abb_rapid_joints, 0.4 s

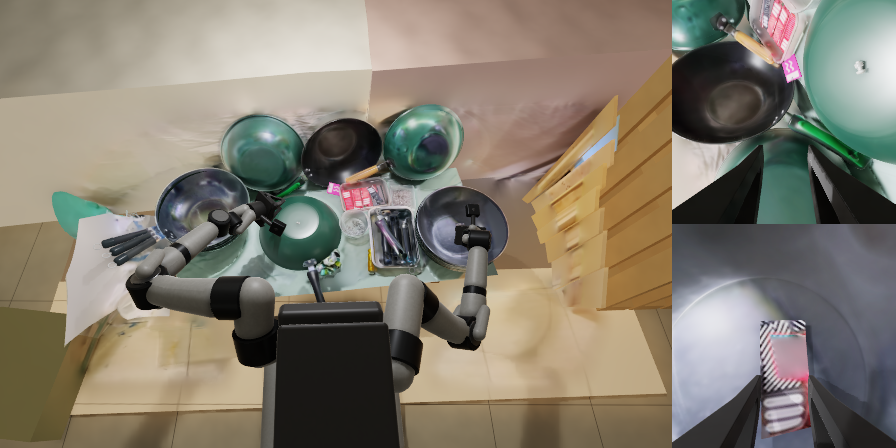R joints 11 45 26 -104 27 63 -22, 428 -490 74, 51 -4 -86, -8 -100 0, 32. L joints -47 67 -64 -103 -32 -18 -6, 481 159 220, 55 -61 -58, -39 43 -81, 32. Camera -157 -1 1313, 46 -2 -89, -2 -100 1
T_ROB_R: MoveAbsJ [11.1,44.7,25.9,-104.1,27.0,62.9,-21.9], vmax, fine, tool0;
T_ROB_R: g_MoveTo 32.4;
T_ROB_L: MoveAbsJ [-46.6,66.9,-63.5,-103.0,-31.9,-17.9,-6.5], vmax, fine, tool0;
T_ROB_L: g_MoveTo 31.8;

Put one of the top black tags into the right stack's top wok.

T_ROB_R: MoveAbsJ [11.0,44.8,25.7,-104.0,26.9,63.0,-22.0], vmax, fine, tool0;
T_ROB_R: g_MoveTo 42.8;
